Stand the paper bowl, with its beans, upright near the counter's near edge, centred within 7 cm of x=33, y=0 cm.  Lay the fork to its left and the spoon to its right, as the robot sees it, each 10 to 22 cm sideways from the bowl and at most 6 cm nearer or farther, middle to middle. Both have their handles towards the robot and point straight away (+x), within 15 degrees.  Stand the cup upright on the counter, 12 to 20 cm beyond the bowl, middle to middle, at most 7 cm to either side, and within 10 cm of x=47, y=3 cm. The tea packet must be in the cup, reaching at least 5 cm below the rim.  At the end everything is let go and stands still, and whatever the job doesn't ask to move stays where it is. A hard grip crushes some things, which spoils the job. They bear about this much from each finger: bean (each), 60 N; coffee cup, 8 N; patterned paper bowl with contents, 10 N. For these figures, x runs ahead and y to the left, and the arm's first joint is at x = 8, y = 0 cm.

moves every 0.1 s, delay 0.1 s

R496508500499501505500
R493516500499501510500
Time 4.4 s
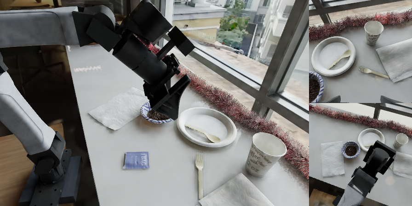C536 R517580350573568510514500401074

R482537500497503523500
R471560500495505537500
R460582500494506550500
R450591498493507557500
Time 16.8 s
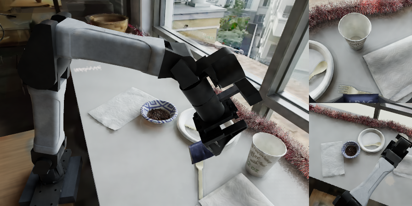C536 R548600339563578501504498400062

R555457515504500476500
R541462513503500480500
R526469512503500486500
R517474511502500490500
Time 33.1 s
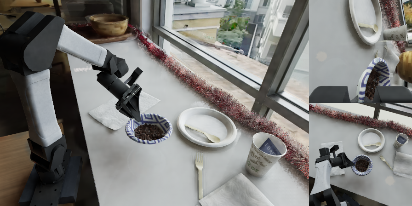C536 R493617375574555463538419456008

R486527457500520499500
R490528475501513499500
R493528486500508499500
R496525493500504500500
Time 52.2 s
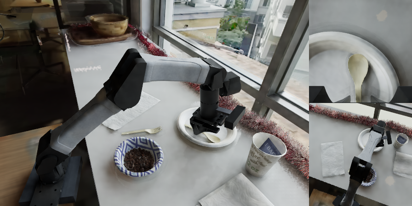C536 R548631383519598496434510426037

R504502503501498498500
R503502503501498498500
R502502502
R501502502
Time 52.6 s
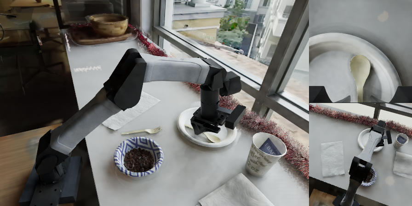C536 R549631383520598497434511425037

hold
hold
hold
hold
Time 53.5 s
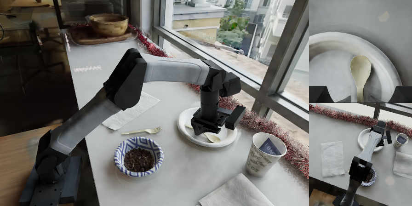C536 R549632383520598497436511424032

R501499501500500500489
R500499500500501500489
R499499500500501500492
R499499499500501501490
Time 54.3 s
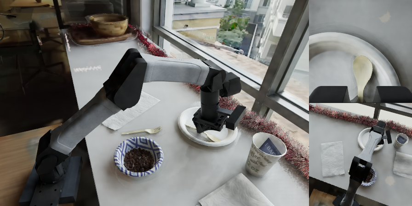C536 R550632383521598498436512424008

R498491499
R498479499
R498468499
R496463496
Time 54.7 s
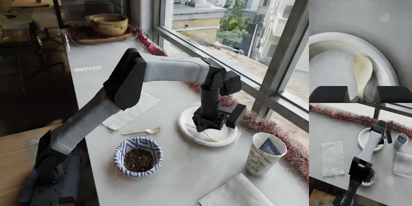C536 R550628383522598498436513424008

R489469490
R476482477498500506500
R469485466498501506500
R472482466499500503500
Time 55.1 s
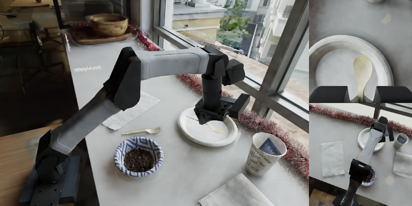C536 R548622381520598497436511424008

R486473473501500497500
R501473488502499492500
R505479497502498492500
R505486501502497494500
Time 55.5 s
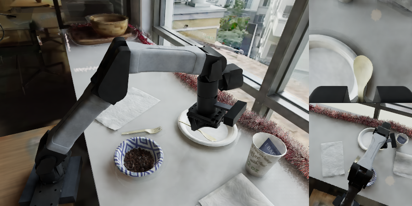C536 R541619373516599495433507426008

R504489501502498495500
R503489501501498495500
R503488500501498496500
R503487500501498496500
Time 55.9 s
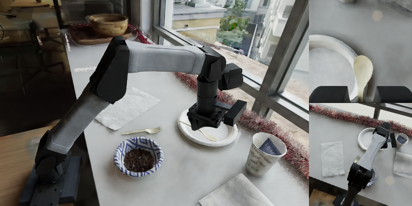C536 R541619373517598496434508425008

R504488501501499496500
R504491501501500497500
R503495500
R502498500
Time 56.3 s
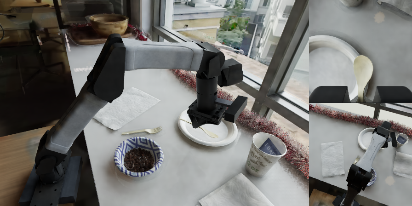C536 R542616373520598497435510424008

R502499500
R502499500
hold
hold
hold
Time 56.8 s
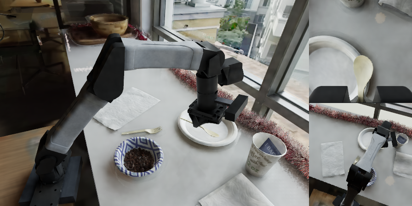C536 R542615373521598497436511424008

R500502499
R499502499
R499502500
R499503499
R499503499
R494502492499496501500
R489502485499491501500
R474501465497480502500
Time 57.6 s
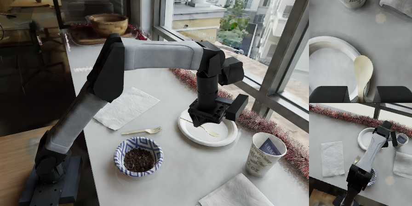C536 R542615373521598497437511424008

R462499448496471502500
R455495436495462500500
R455492432495457498500
R456497434495455497500
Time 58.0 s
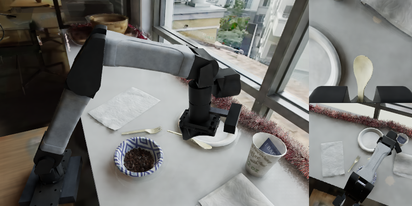C536 R527615353517599499460506409008

R456504436495455498500
R456513436495458499500
R456518436495461499500
R460524441495467499500
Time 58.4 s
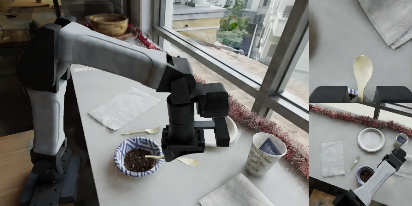C536 R513615334517599502490504401008

R465528447496471498500
R475533461497477498500
R483536471498482498500
R493533484498487497500
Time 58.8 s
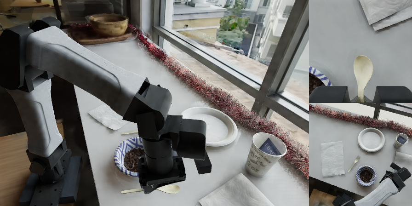C536 R501623318515599503511502401008

R499529492499491497500
R502521497499494497500
R502517499499496498500
R499514500
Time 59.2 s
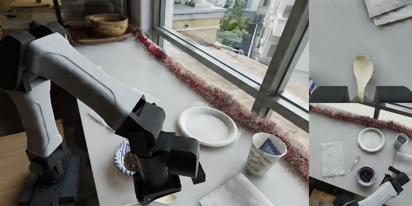C536 R500629314518598503519500402008

R496513501
R494512502501499502520
R493512502501499503520
R492511502501499503514
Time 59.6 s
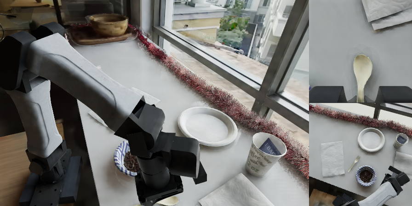C536 R502629314520598503520499402022

R491511502501499503500
R492510502501499503500
R495507501
R499503501
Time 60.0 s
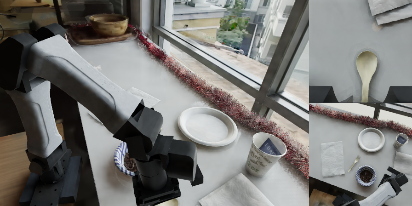C536 R499632314518598504521500402027

R500502500
R500502500
R499502501
R499502501
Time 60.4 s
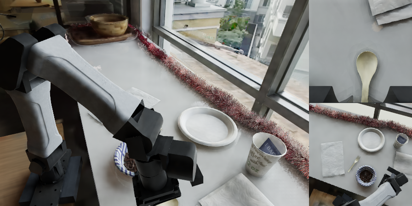C536 R500632314518598504521500402027

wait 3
R499495500
R498489500
R498474500
R498460501500500498500
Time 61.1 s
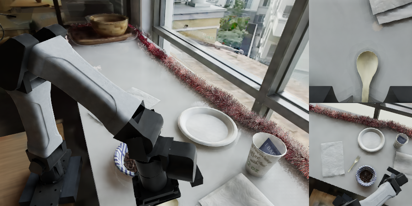C536 R499632315517599504521500402027

R513453507502502490500
R528451513503503483500
R549458524505505473540
R566466532507507467540
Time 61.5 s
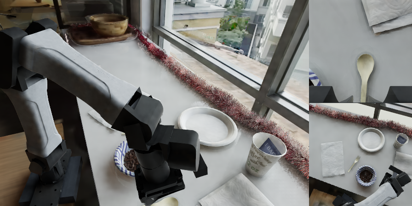C536 R503624315524597505520500402033

R582471539507508460534
R590473541507509457512
R591475540507510458500
R593473538507510459500
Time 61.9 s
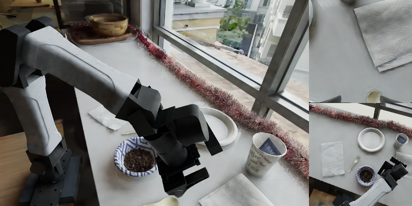C536 R523621326553584508515500401072

R595477535506509462500
R593485533505510467500
R581489528503509474500
R574484525503509477500
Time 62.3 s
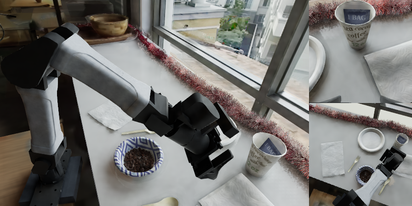C536 R550624339577564509511501401072

R562472517502508479500
R551466511502507482500
R534469505501506486500
R522476503501505491500
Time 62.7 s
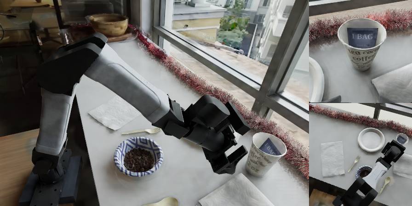C536 R564621343585553506507500400072

R513482503501504494500
R511485504501503496500
R510486505501502496500
R510486505501502496500
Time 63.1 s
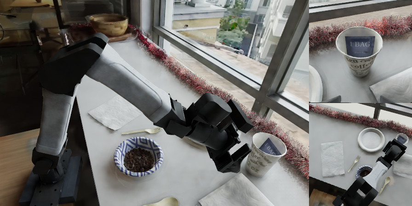C536 R565620342586551505505500400072

R509487504501502496500
R506491503
R503497501
hold
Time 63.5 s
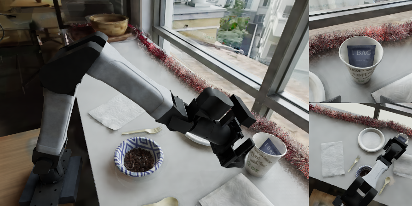C536 R567617344588548504504501400072

R499502499
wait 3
R504503500
R509506500
R521512501
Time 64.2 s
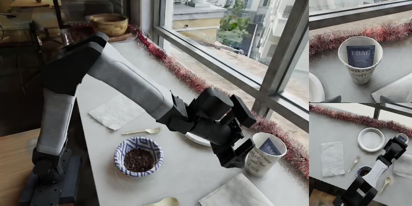C536 R568618344588548503503501400072

R531516501
R535516502
R533515502
R526510501
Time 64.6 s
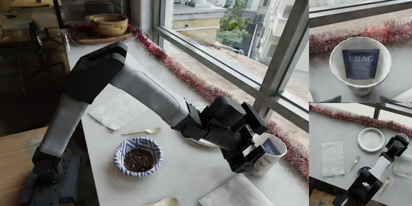C536 R577624344587549503503501400072

R521507501
R514504501
R510504501
R505503500
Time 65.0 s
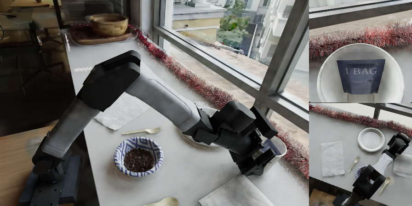C536 R584626344588547503503501400072

R502503500
R500503500
R500503500
R499503500
R499503500
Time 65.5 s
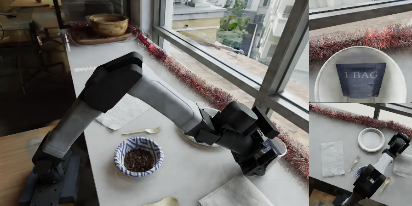C536 R585626344588547503503501400072

R498503500
R498503500
R498503500
R498503500
R498503500
R498503500
R499502500
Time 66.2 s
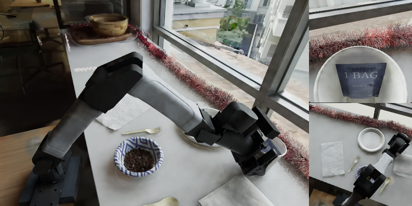C536 R585627344588547503503501400072

hold
hold
hold
hold
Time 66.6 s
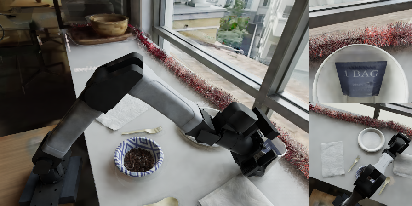C536 R585627344588548503503501400072

hold
R500499500499499500495
R500499500499499500495
R500500500500499500495
R500500500500500500495
R500500500500500500495
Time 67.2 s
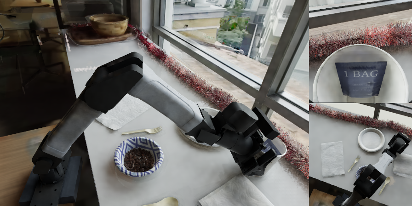C536 R585627344588548503503501400068

R500500499499500500495
R500493500499500500508
R500487500
R496472500
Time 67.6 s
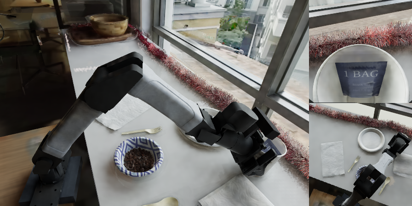C536 R585627344587549503503501400067

R492458501
R479451504
R467442506500499496500
R465446507500499494500
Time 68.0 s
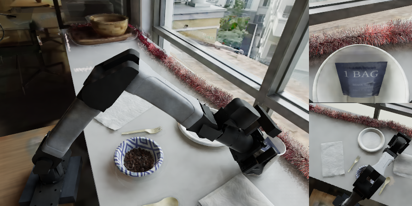C536 R582624344585552503504501400067

R466460507500500496500
R477480505
R484494502
R488498500
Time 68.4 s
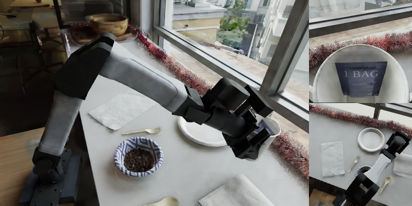C536 R576612347588548505505501400067

R490495499
R491493499
R491493499
R493492500
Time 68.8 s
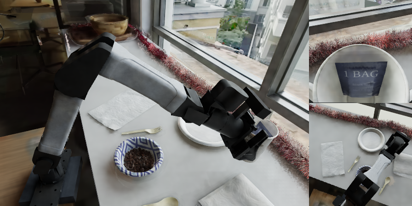C536 R574614346586550504505500400067

R496489500
R499489500500500497500
R500494500
hold
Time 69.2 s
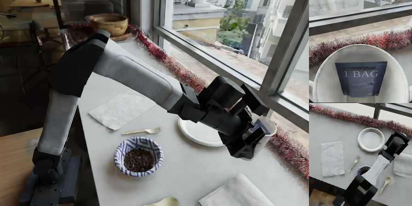C536 R573610346587548504504500400067

R501503500
R502503500
R502502500
R502501500
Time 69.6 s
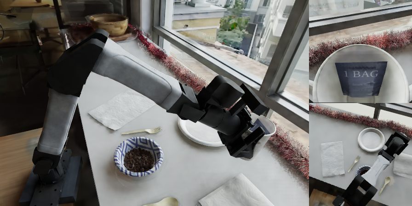C536 R572611346587549504504500400067

R502501500
R502501500
R502501500
R502501500
R501502500
R501502500
R501503500
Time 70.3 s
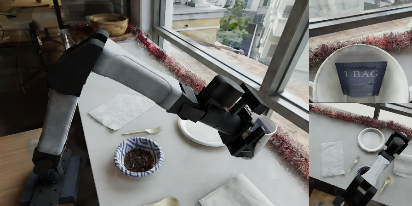C536 R573610346588548504504500400067

R500503500
R500503500
R492504502
R485506503501499501500
R463509506500497501500
R447502510501495499500
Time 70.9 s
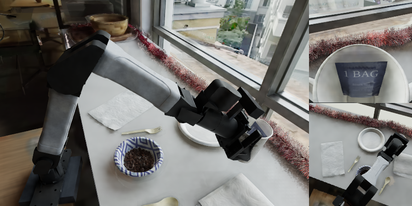C536 R569616346586551504504500400067

R437490515501494495500
R440481517502493492500
R448483518502493490500
R453491516502493492500
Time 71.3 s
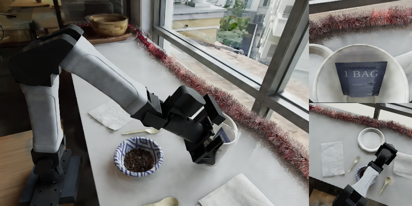C536 R546621349584554507508500400067

R464502513501494494500
R473508511501495495500
R488508508501496495500
R497506506501497494500
